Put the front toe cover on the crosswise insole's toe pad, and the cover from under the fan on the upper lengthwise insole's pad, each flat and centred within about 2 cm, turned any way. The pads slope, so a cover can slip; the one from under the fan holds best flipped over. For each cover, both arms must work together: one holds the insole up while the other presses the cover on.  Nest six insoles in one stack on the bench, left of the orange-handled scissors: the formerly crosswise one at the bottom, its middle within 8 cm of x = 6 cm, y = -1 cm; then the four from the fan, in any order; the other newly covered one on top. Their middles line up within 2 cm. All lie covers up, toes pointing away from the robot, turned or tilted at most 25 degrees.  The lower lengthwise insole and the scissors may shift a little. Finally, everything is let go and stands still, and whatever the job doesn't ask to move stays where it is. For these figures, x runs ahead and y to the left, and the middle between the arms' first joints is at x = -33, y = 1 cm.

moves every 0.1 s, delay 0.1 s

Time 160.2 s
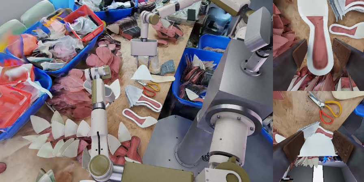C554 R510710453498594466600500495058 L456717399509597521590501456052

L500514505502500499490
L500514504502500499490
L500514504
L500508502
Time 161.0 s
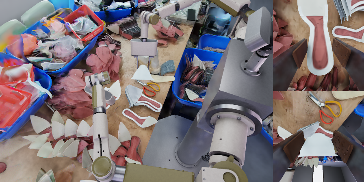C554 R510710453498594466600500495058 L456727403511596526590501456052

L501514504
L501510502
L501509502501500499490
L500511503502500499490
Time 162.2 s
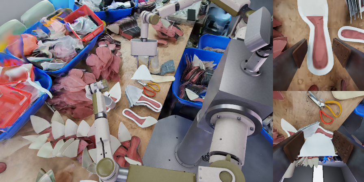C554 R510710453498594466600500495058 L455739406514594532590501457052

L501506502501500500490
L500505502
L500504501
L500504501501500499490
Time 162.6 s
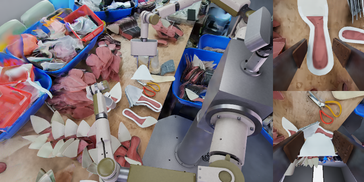C554 R510710453498594466600500495058 L456742407514594532590501457052

L500503501
L500503500
L500503501
L500503501
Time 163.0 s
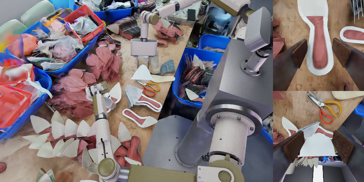C554 R510710453498594466600500495058 L456743407515593533590501457052

L500502501
L501502501
L501502501
L500502501501500500490
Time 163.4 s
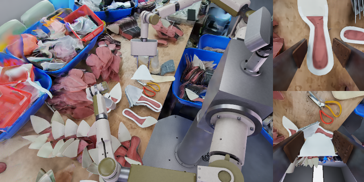C554 R510710453498594466600500495058 L456744408515593533590501457052

L500502501
L500503500
L500503500
L500502501
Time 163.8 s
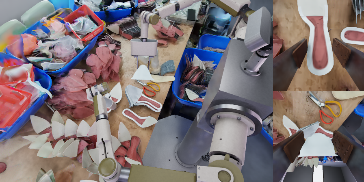C554 R510710453498594466600500495058 L456745408515593534590501457052

L500502501
hold
hold
hold
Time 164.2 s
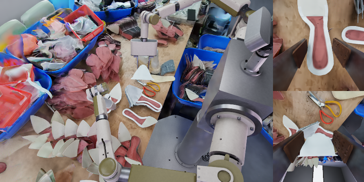C554 R510710453498594466600500495057 L456746408515593534590501457052

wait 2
L500501500
L500503500
L501503500
L501502500
L500502500
L500503500
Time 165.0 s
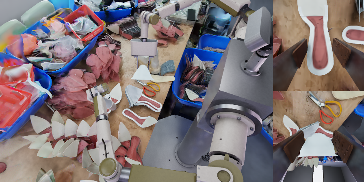C554 R510710453498594466600500495057 L456747408515593534590501457052

L500503500
hold
L500502500
L500502500
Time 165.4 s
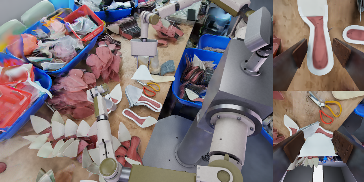C554 R510710453498594466600500495057 L456747408515593534590501457052

L500502500
L500502500
L500503500
L500503500
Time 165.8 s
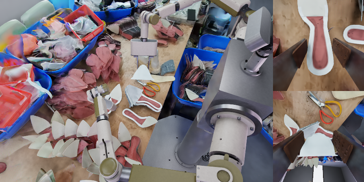C554 R510710453498594466600500495057 L456748408515593534590501457052

hold
L500502499
L500503499
L499502499
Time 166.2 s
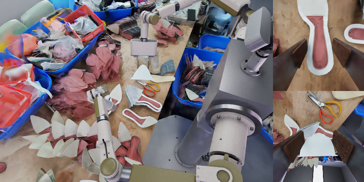C554 R510710453498594466600500495057 L456749408515593534590501456052

L500502499
L500503499
L499503499
L499502499
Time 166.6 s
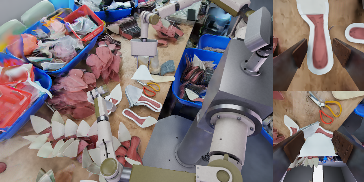C554 R510710453498594466600500495057 L456750408515593534590501457052

L500502499
L500502499
L500502499
L500502499
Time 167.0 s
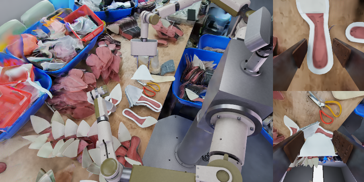C554 R510710453498594466600500495057 L455751408515593534590501457052

L500503499
L500503499
L500502499
L500502499
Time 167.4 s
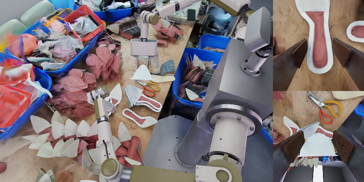C554 R510710453498594466600500495057 L455752407515593534590501457052

hold
L500502500
L500502500
L500502499
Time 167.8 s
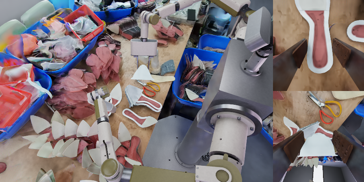C554 R510710453498594466600500495057 L455752407515593534590501456052

L499503499
L500503499
L500502499
L500502500
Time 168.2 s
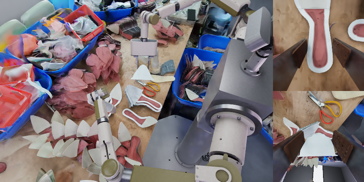C554 R510710453498594466600500495057 L455753407515593534590501457052

hold
L500502500
L499502499
L500503499
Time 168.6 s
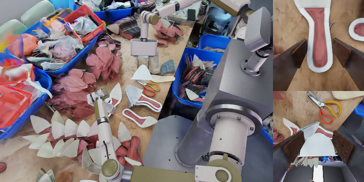C554 R510710453498594466600500495057 L455754407515593535590501456052

L500503499
L500502499
L500502499
L499503500
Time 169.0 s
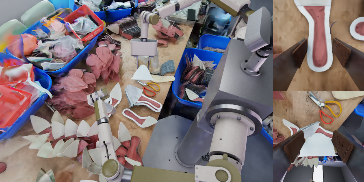C554 R510710453498594466600500495057 L455755407515593535590501457052

L499502500
L500502499
L500502499
L500502500
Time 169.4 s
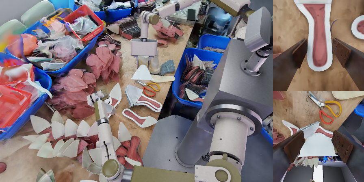C554 R510710453498594466600500495057 L455756406515593534590502457052

L500502500
L500503499
L500503499
hold
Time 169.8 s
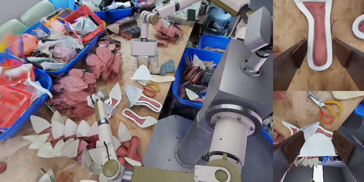C554 R510710453498594466600500495057 L455757406515593535590501457052

hold
hold
hold
L500500500501500500518
L500500500501500500518
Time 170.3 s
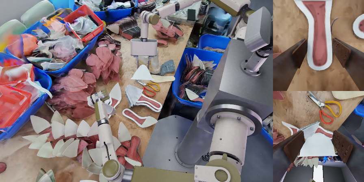C554 R510710453498594466600500495057 L455757406515593535590501457056

L500500500500500500510
hold
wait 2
L501500503501500499500
L503500506502500498500
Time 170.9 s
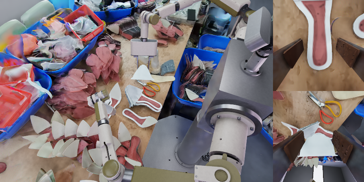C554 R510710453498594466600500495057 L455757406515592535590501457070

L503500506502500498500
L503499506502500499500
L502499506503500499500
L503500505
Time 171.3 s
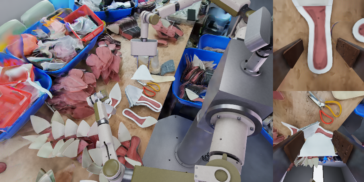C554 R510710453498594466600500495057 L456757409517591538590501457070

L503500504502500499500
L502500505
L502500504501500499500
L502500504502500499500
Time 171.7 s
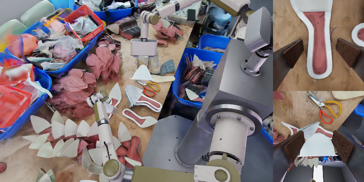C554 R510710453498594466600500495057 L457757410519590540590501457070

L501500503
L502500503
L502500503501500499500
L502500502
